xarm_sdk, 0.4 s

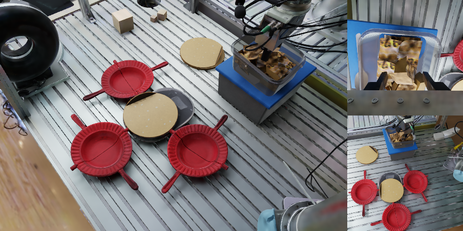R 414 -181 215, 0 0 -100, -13 99 0, 60. Camera 141 399 729, 44 -39 -81, -65 -76 2
arm.set_servo_cartesian([414.0, -180.6, 214.6, -179.8, 0.0, -172.2])
arm.set_gripper_position(474)

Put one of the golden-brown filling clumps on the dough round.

arm.set_servo_cartesian([414.0, -180.7, 210.8, -179.8, 0.0, -172.3])
arm.set_gripper_position(487)
